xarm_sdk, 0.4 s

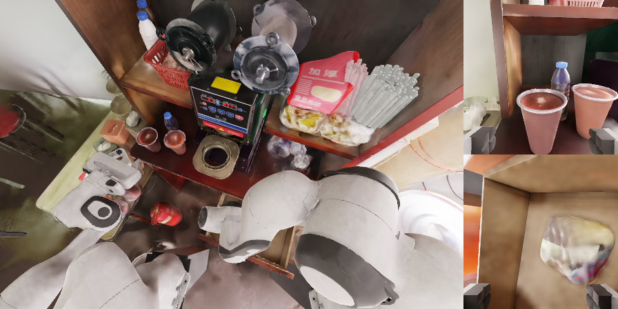R 205 -14 118, 1 -72 -70, 1 70 -72, 78. L 399 529 307, 92 -31 -24, -32 -95 0, 77. Camera 138 82 991, 42 4 -91, 11 -99 0
right.set_servo_cartesian([204.7, -14.4, 117.9, -134.1, 0.6, 179.9])
right.set_gripper_position(850)
left.set_servo_cartesian([399.2, 528.7, 306.9, 179.3, -75.9, -17.9])
left.set_gripper_position(840)

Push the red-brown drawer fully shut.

right.set_servo_cartesian([161.9, 1.9, 174.7, -146.4, 14.0, 177.8])
right.set_gripper_position(849)
left.set_servo_cartesian([399.1, 528.5, 306.8, 179.0, -75.9, -17.6])
left.set_gripper_position(850)
